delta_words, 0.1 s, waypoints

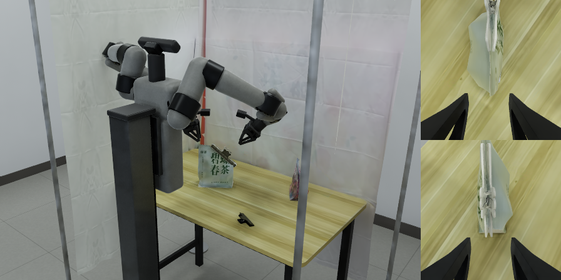R 139 675 1839, -67 74 10, 14 0 99, 37. L -55 667 1859, 47 88 -3, -8 1 -100, 39. Camera 901, 0 34 94, 100 0 0

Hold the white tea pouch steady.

R right 1 up 1 near 5 tipnear 1 ccw 1 tipleft 1 open 1 L left 3 cw 1 open 1
